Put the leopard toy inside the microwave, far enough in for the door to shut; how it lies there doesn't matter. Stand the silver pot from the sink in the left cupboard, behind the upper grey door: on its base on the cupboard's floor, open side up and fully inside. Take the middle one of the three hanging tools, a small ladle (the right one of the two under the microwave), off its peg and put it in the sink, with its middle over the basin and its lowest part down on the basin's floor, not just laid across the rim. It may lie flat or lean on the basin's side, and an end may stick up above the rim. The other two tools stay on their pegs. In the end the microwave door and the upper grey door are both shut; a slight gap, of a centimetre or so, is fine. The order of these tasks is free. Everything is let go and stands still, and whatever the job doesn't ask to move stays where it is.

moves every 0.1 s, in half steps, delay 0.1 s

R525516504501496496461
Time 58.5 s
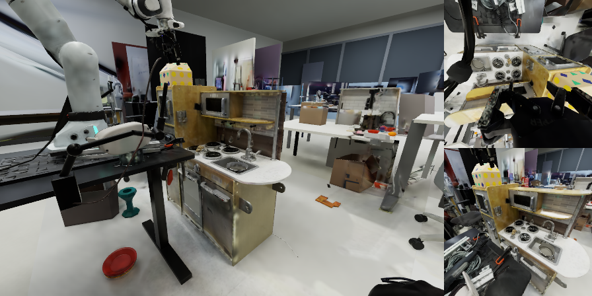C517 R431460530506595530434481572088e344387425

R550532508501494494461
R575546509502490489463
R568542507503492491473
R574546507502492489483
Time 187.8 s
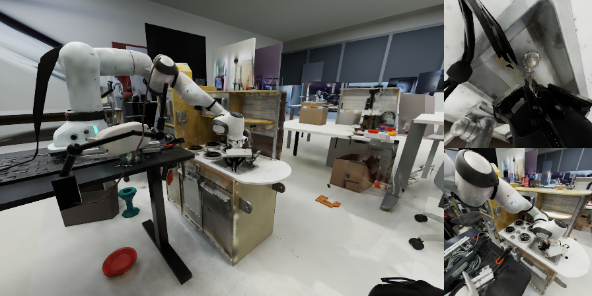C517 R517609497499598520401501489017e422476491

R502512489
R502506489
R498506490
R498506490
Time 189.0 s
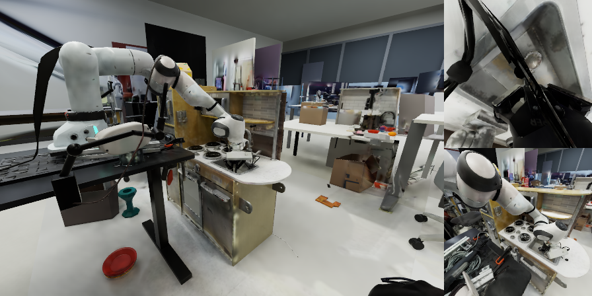C517 R517612495498598521400500490016e424477487

hold
R496498499
R495500497
R495500497
R495500497
R496500499
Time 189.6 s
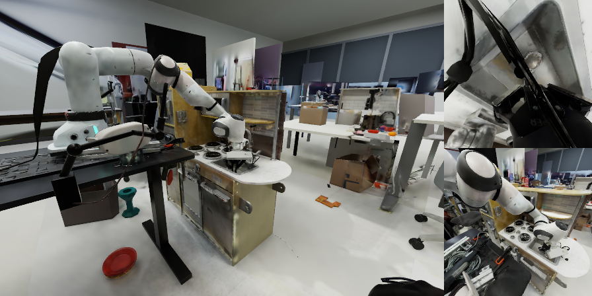C517 R517612496498598521400500490016e424476487

hold
hold
hold
hold
hold
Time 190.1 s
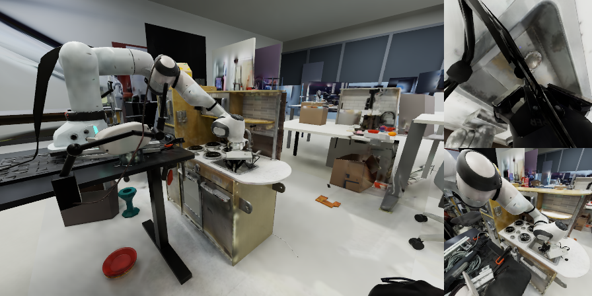C517 R517612496498598521400500490016e424476488

hold
hold
hold
R502500498500500500533
R502500498500500500533
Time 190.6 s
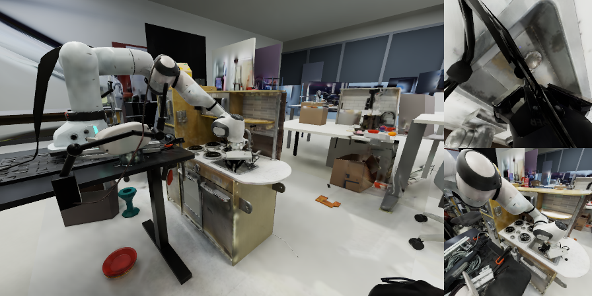C517 R517611496498598521400500490016e424476488

R502500498500500500532
R502500498500500500523
R502500498500500500514
R502500498500500500505
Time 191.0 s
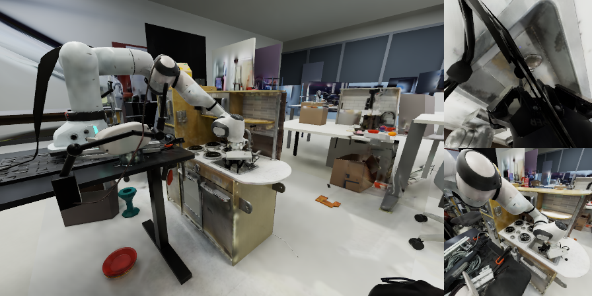C517 R517611496498598521400500490047e424476488

hold
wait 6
R495464495
R488430490
R482396487
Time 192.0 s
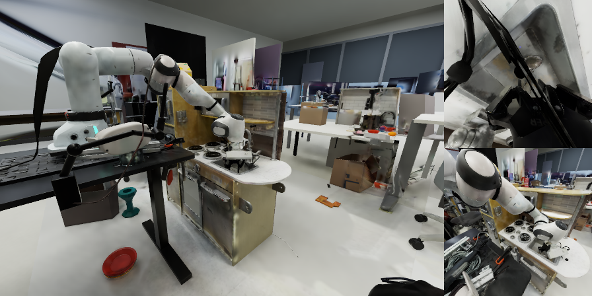C517 R517610495498598520400500491049e424474488

R472374489
R462364490
R453364488e470358517
R449368486503496504539e467360510
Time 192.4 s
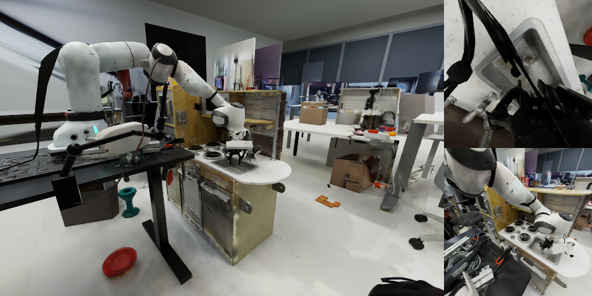C517 R518594492500598519400502492049e422462491

R447370487503496504540
R456404491505496503536
R463440496503496504527
R470472501503496504519
